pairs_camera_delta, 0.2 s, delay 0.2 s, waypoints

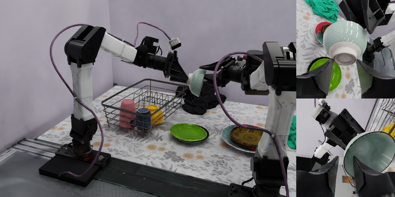R 212 -104 1036, -75 -28 61, 10 85 52, 32. L 150 -81 1077, 95 24 -19, -15 -18 -97, 50. Camera 579, 0 -92 -38

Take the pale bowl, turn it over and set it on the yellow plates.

R: position x=+0 y=-5 z=-5 rotation rx=+1.3 ry=+1.0 rz=-0.6 grip=+1 | L: position x=+0 y=+0 z=+0 rotation rx=+0.2 ry=+0.5 rz=-0.2 grip=-44
